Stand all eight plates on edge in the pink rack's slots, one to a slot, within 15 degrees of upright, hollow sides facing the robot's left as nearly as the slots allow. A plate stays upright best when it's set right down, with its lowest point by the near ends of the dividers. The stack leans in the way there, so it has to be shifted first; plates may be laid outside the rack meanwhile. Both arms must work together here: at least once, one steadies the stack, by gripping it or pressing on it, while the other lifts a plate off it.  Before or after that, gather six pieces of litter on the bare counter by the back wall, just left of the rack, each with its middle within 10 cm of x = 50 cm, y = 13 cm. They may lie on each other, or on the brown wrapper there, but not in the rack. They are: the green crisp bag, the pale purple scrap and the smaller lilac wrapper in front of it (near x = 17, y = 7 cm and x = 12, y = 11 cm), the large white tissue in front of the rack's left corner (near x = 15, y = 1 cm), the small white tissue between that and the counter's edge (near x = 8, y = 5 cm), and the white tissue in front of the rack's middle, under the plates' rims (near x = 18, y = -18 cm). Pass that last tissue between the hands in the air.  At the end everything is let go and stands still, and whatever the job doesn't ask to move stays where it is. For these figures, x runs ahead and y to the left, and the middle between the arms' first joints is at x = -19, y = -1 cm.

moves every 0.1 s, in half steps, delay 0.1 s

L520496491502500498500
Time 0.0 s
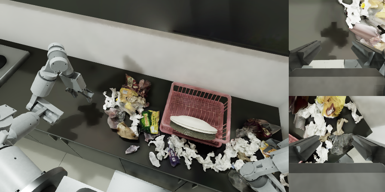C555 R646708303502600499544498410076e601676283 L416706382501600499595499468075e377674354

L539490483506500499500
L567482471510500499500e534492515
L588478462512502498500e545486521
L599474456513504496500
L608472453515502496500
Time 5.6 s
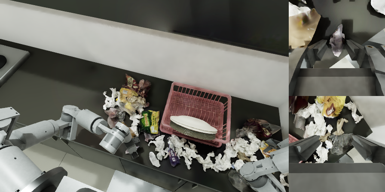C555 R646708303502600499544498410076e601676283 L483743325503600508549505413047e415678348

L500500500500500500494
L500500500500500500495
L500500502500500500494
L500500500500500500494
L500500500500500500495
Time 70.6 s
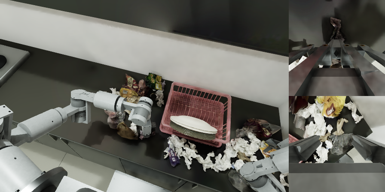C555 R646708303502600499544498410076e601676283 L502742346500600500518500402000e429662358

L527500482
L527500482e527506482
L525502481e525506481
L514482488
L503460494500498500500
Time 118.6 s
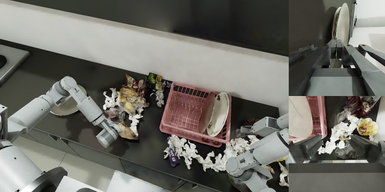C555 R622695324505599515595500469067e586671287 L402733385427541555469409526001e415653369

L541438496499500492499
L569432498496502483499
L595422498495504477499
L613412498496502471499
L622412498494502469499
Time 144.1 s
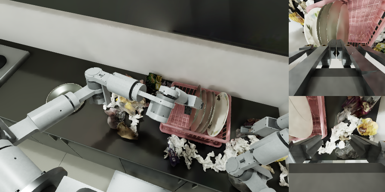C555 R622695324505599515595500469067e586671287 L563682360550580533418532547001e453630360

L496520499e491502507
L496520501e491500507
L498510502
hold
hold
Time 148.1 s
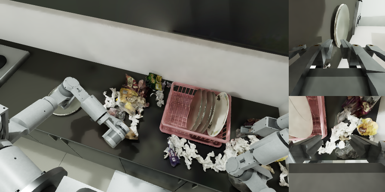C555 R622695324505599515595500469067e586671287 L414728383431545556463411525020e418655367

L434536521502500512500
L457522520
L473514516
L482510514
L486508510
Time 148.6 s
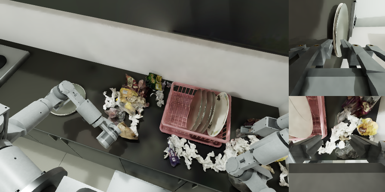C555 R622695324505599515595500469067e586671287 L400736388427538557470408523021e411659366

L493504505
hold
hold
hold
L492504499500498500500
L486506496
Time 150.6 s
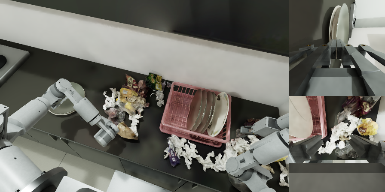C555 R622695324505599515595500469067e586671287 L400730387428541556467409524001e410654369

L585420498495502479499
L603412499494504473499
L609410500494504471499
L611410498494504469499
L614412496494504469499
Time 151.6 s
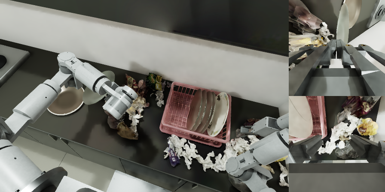C555 R622695324505599515595500469067e586671287 L456687384463577553427441535001e425625376

L624428484493506467499
L626432482493504465499
L630438479493506463499
L631444475493506463499
L632452471493506463499
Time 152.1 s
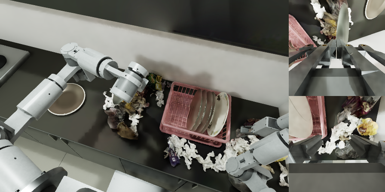C555 R622695324505599515595500469067e586671287 L490669379494588548414471541001e435612373

L634456469493506463499
L634462465493506463499
L635466463494506461499
L635474461492506460499
L635480459491506462499e533534479
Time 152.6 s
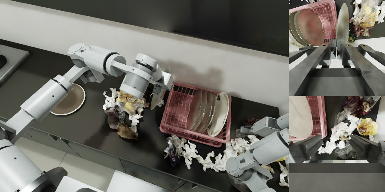C555 R622695324505599515595500469067e586671287 L527658370529586541411507546001e443611369

L616496464494506469499e531542478
L600510468496504473499
L572534474496502483499
L551552483499502494499
L534552489
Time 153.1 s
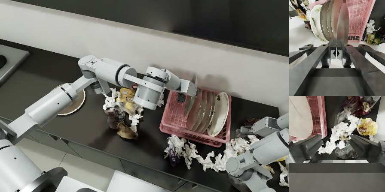C555 R622695324505599515595500469067e586671287 L554661362550579536417531547001e450620364

L519544493
L508524497
L502506500
hold
hold
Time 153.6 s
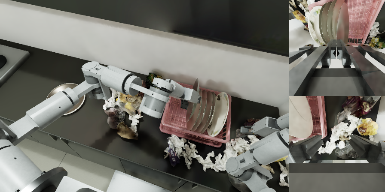C555 R622695324505599515595500469067e586671287 L557669360550579536417531547001e451625362

L502518502
L502536502500504500499
L500542502
L497542504
L498540502
L496540501
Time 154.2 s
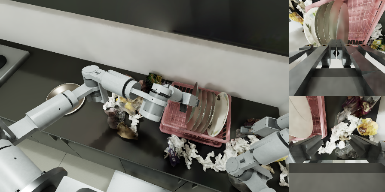C555 R622695324505599515595500469067e586671287 L558677361551579535418531549001e449630362

L496530501
L496522501
L498522502
L498520502
L498512500
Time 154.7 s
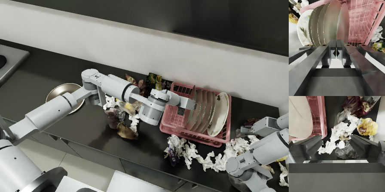C555 R622695324505599515595500469067e586671287 L557684361551579535418531549001e447635362

L498504500
hold
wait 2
L500500500500500498514
L500500500500500498513
L500500500500500500512
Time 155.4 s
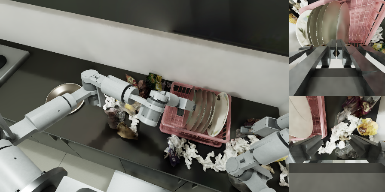C555 R622695324505599515595500469067e586671287 L557685361551578535419532549011e447636362

hold
hold
hold
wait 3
L487480492
L474460482
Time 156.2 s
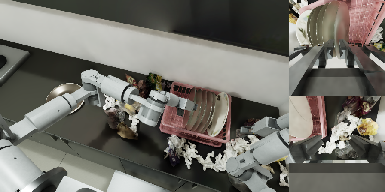C555 R622695324505599515595500469067e586671287 L556685361551578535419532549013e446635363

L455456487501500504500
L440458495501500506500
L408480523502498514500
L380502549503498523500
L368508560504498525500
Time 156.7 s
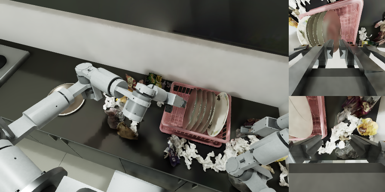C555 R622695324505599515595500469067e586671287 L538677362544582536416524548013e440630368

L366510559504498525500
L366512557502496525500
L364512559502496525500
L364514557504498525500
L363518555502498527500e427514516
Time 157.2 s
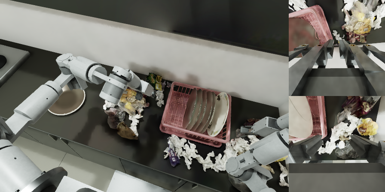C555 R622695324505599515595500469067e586671287 L502679377524589540412502548013e421628376

L363520555502496527500e426520511
L365524551502496525500
L363524551502498525500
L363526551504496525500
L363530551504496525500
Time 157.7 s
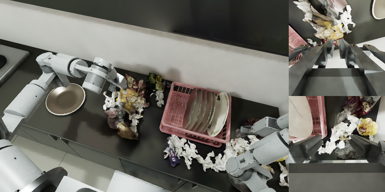C555 R622695324505599515595500469067e586671287 L466685391501590543414480546013e399630379

L362532548502498525500e413522489
L362534544502496525500e414526483
L360540542502496527500
L364540543502498525500
L364540543504496525500
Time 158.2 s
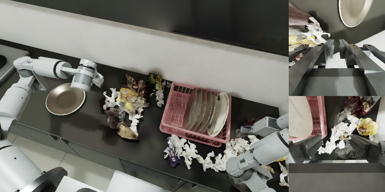C555 R622695324505599515595500469067e586671287 L429694404479587545420458544013e376633376

L365542541504496525500e419512470
L365544541502498525500e422512466
L363548539502498525500
L365548537504496525500
L365550537504496525500
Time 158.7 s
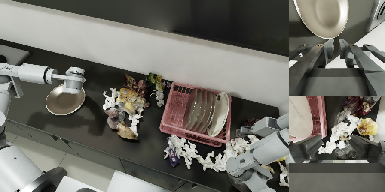C555 R622695324505599515595500469067e586671287 L389707417457577548433437540013e354633368

L368552535502498525500
L368552535503498523500
L368552535503498523500
L373552536501498522500e471510476
L381550537501498518500e481514479
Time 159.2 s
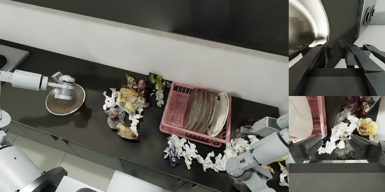C555 R622695324505599515595500469067e586671287 L357720426442565549446424537013e344632362

L419550531503500510500
L454548524
L487546508
L507544495
L523526483
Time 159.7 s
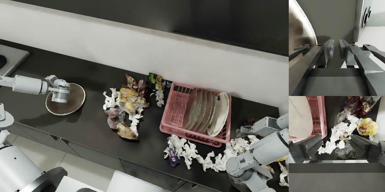C555 R622695324505599515595500469067e586671287 L342733432437560549451420536013e343637359

L530508476
L529504478
L527506482
L525504481
L525502479
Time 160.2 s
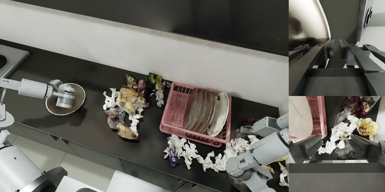C555 R622695324505599515595500469067e586671287 L348735427437560549452420536013e346641360

L527494480502500502500
L525484481
L532468476505500507500
L539454471510500512500
L561466456508500511500
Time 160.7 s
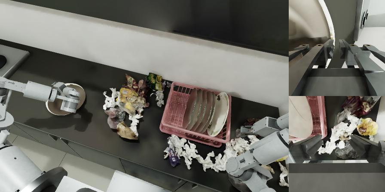C555 R622695324505599515595500469067e586671287 L356731420434556551455417533013e351646361

L577482441507500509500
L598490425505500507500
L611490415505500509500
L618494412507502509500
L616498414507502507500
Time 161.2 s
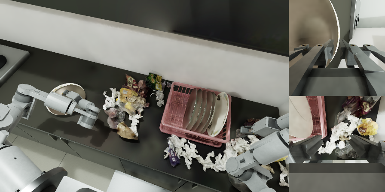C555 R622695324505599515595500469067e586671287 L380726401430546554463411527013e372661361

L611514417501500504507
L602526424498500500507
L568532449498502500507
L534532475e544508492
L507526495e518494505
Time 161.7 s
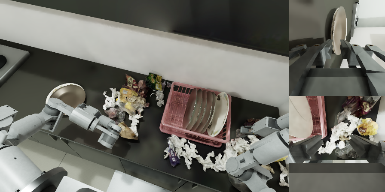C555 R622695324505599515595500469067e586671287 L404731384429544555465410527020e396675354

L491518509
L486512510
L486508510
L493504507
hold
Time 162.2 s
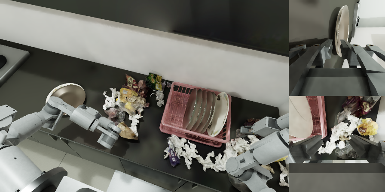C555 R622695324505599515595500469067e586671287 L402735385429544555465410526021e397674355

hold
hold
L492502503
L483506506
L479506507
L481504507498498500500
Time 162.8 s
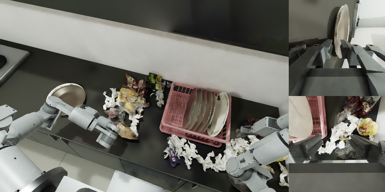C555 R622695324505599515595500469067e586671287 L400736386429544555465410526021e395673356

L490502503498498500479
L498502500500500500479
L500502500500500500489
hold
hold
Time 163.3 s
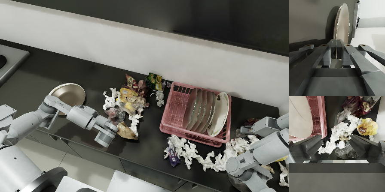C555 R622695324505599515595500469067e586671287 L398736387428544554465410527001e393672356

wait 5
L507474497
L511450494
L539434496497502492499
L565426497496502483499
L591416501496504475499
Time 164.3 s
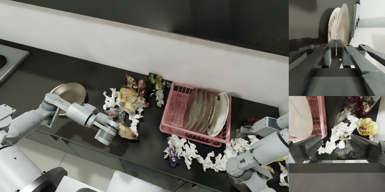C555 R622695324505599515595500469067e586671287 L404726385431548554461412528001e396670359

L609408500494504471499e561448539
L615404499494504469499e573438541
L619402501494506469499
L619408499495504467499
L620410495495504467499
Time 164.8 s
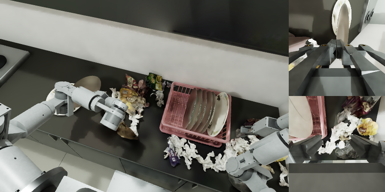C555 R622695324505599515595500469067e586671287 L433701385449568553439428534001e411657367

L623412492493504467499e571412527
L625416490493504465499e564396530
L627416490495506465499
L629422487493506465499
L632430481493506463499e546418507
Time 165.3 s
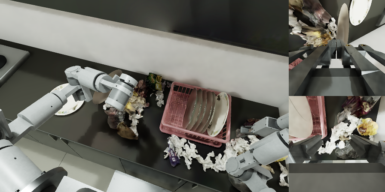C555 R622695324505599515595500469067e586671287 L467679382476584549421454540001e429638371

L635434477493506463499e538420504
L635440475493506463499
L640448472494504459499
L640456466492504458499
L641462464492506458499
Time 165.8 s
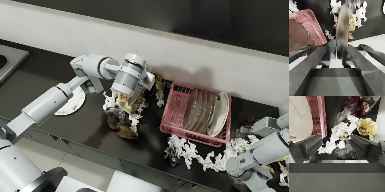C555 R622695324505599515595500469067e586671287 L504664375511590543412489545001e440624370

L641470460494506459499
L642476458494506459499
L625492462493506465499
L608506467494504471499
L581532473497502481499
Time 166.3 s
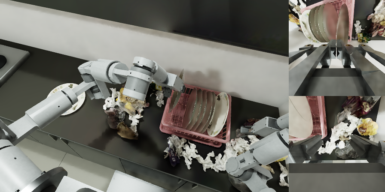C555 R622695324505599515595500469067e586671287 L541657365545582536416525549001e447627365

L556552480497502492499
L536552487
L521546493
L510524497e496502501
L502506498e497492506
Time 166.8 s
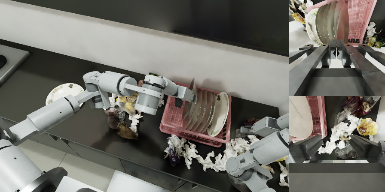C555 R622695324505599515595500469067e586671287 L552669361550579534418531549001e449635361

hold
hold
hold
L499516506500498498499
L498534512
L497540508
